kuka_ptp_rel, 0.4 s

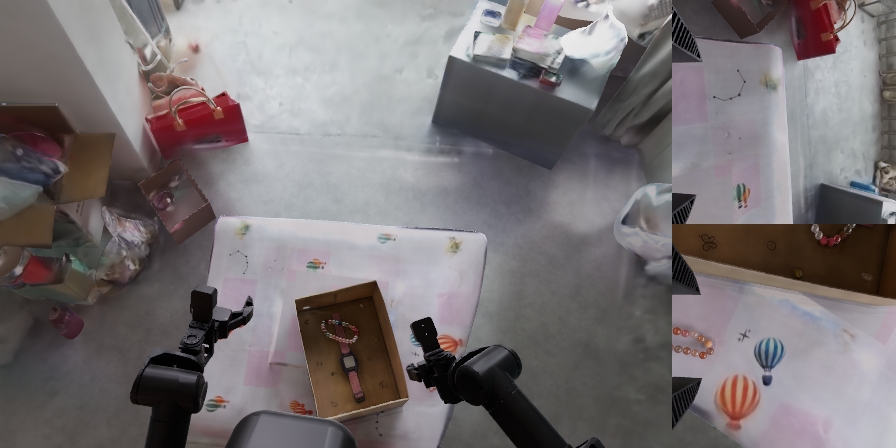R joints -13 -56 35 -114 -77 66 -34, 353 -272 126, 31 4 -95, 43 -90 10, 64. L joints 12 9 1 -125 6 54 -5, 469 227 204, 80 -12 -58, -14 -99 2, 94. Camera 78 -49 1401, 45 2 -89, 8 -100 1

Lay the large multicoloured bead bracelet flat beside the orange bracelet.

R: PTP_REL {A1 -4.06, A2 0.35, A3 4.90, A4 -5.06, A5 9.05, A6 0.33, A7 6.64}
R: GRIP(72.5)
